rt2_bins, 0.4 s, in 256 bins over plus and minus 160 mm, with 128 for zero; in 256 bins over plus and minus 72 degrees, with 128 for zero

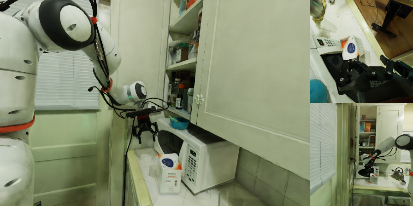R 509 76 196, -5 -38 -92, -54 79 -30, 80. Camera 53 -404 503, 71 69 -13, 70 -71 7

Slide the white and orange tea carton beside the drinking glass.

0 163 125 59 124 129 155 98
